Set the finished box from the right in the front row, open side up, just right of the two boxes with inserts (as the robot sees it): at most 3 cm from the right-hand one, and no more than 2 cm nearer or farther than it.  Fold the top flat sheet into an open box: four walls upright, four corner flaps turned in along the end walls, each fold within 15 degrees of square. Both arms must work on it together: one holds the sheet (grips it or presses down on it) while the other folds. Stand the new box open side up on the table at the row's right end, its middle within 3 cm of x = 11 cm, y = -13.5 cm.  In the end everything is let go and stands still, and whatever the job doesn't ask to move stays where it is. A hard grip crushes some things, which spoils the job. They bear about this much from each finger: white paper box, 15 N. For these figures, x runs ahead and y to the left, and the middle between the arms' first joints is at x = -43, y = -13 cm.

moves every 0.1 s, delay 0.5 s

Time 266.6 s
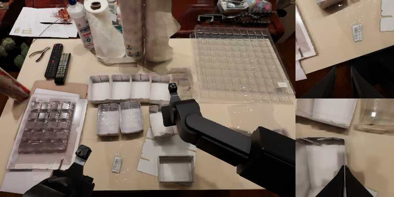C564 R525649303495597523599501517002e588586253 L459632249508597524595500467026e390568206

R495498506
R496499505
R497499505
R498496506
R500494506
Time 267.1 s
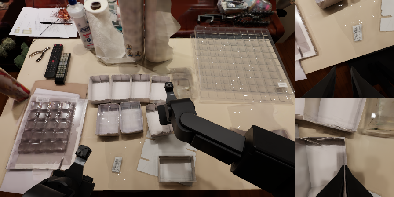C564 R523650305495597524599501516002e585587254 L459632249508597524595500467026e390568206

R501493506
R501493506
R501492506
R501493506
R501493506
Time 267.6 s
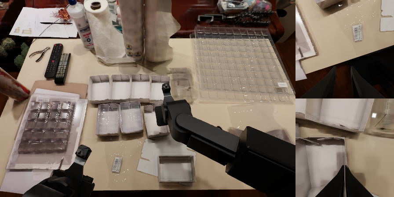C564 R521652305495597524599501516002e583588253 L459632249508597524595500467026e390568206

R501494505
R501494505
R501496504
R501498502
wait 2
R497501502500506499500
R494502504500512499500
R488503502500507501500
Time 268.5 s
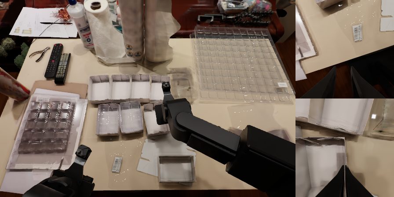C564 R521651306495597525599501517002e582587254 L459632249508597524595500467026e390568206

R486502498
R493503498
R494503498
R491502497
R489501496
R492505497
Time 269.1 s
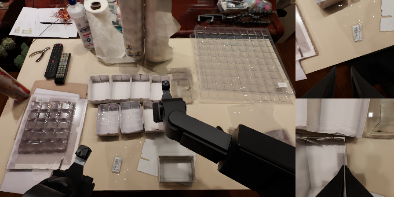C564 R519651307499596527600499507002e578587254 L459632249508597524595500467026e390568206

R495508497
R498508496499501500505
R497507494498501500505
R495505495499500501505
R495504495
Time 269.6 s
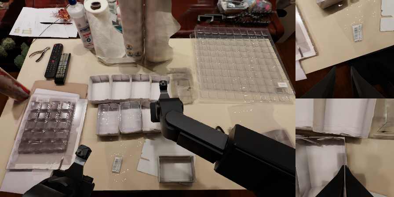C564 R517651308499596527600499507002e576587254 L459632249508597524595500467026e390568206

R496504495
R496505495498499501520
R497503496499499501520
R498501498499500500512
R499501498
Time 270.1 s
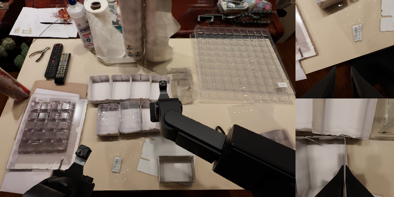C564 R517652308499596527600499506003e575588254 L459632249508597524595500467026e390568206

R498500499
hold
hold
R501499500
R501497500
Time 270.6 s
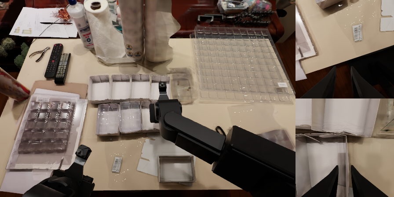C564 R516653307499597526600500507023e575588254 L459632249508597524595500467026e390568206

R500491501
R500485501
R500473500503499501500
R500464499505499501500
R503470485509498500508
R504481473512498499508
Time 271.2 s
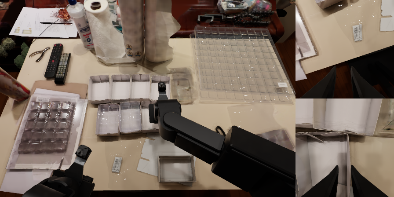C564 R516653306499597525600500506023e575588254 L459632249508597524595500467026e390568206

R500491466510495500505
R497497460509495501506
R500497460511497500506
R500498458511496500500
R498500470506496500500
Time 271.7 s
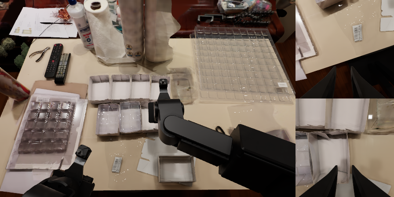C564 R516641303499594533600500504027e578585255 L459632249508597524595500467026e390568206

R497502470506498501509
R499501470510502500509
R492507459509499500505
R495519463
R495514474501501500509
